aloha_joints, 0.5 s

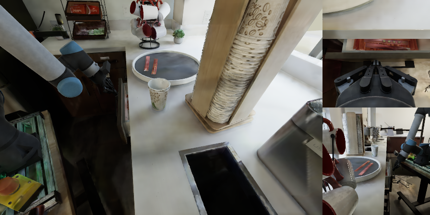R joints -177 -72 142 -185 -103 27, 452 106 -55, 42 -20 -89, -44 -90 0, 1. Camera 271 -527 403, 47 56 -68, 78 -63 2
[-3.082, -1.251, 2.476, -3.221, -1.796, 0.467, 0.02]

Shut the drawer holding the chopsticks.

[-3.092, -1.151, 2.457, -3.403, -1.842, 0.436, 0.00]
